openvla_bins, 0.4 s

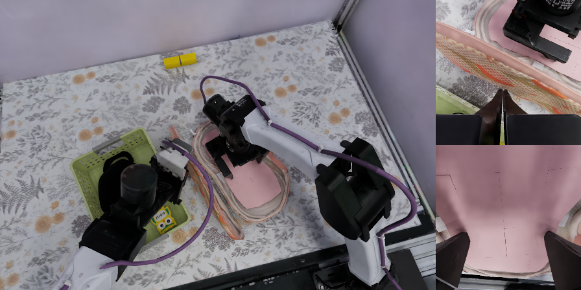R 69 59 768, 2 35 94, 86 -48 17, 87. L -79 60 656, 45 -50 74, 85 49 -18, 0. Camera 772, 0 -34 -94

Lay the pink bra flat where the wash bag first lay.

128 128 128 127 128 128 133 128 128 128 128 128 128 0
